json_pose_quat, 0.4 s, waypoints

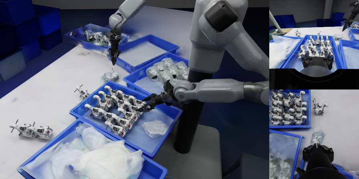R 586 -165 137, 5 14 -99, 96 -29 1, 8. L 286 223 150, 78 -11 -61, -15 -99 -1, 89. Camera 90 1039 923, 21 -76 -62, -96 -28 1
{"right": {"position": [0.586, -0.165, 0.137], "rotation": [0.041, -0.801, -0.594, -0.063], "gripper": 0.008}, "left": {"position": [0.286, 0.223, 0.150], "rotation": [0.028, 0.895, -0.069, 0.439], "gripper": 0.089}}

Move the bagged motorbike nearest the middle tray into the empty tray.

{"right": {"position": [0.585, -0.157, 0.031], "rotation": [0.043, -0.775, -0.628, -0.056], "gripper": 0.078}}
